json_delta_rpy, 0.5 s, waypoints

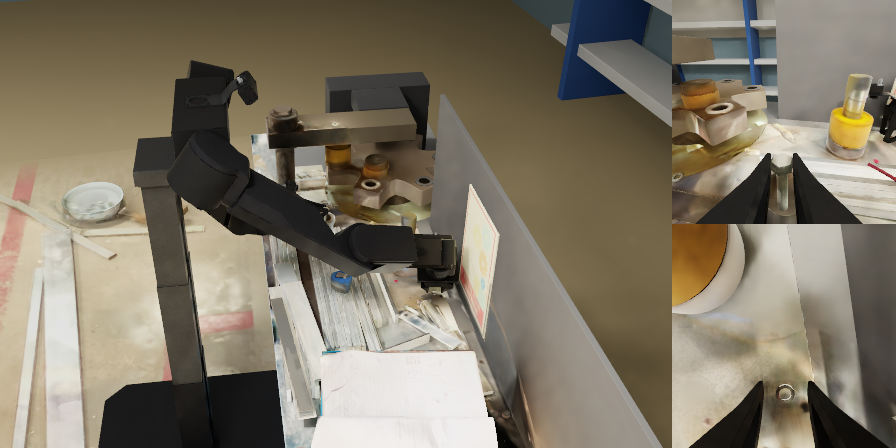R 545 -33 13, 7 34 -94, 98 -18 1, 35. L 282 191 137, 98 18 0, 18 -98 0, 17. Camera 68 -1545 1286, 12 82 -56, 99 -14 0

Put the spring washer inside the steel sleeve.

{"right": {"position": {"x": -0.9, "y": 1.6, "z": 0.4}, "rotation": {"roll": 0.4, "pitch": 0.1, "yaw": 0.2}, "grip": 0.00}, "left": {"position": {"x": -3.4, "y": 1.0, "z": 6.6}, "rotation": {"roll": -0.5, "pitch": 1.2, "yaw": 0.5}, "grip": 0.32}}
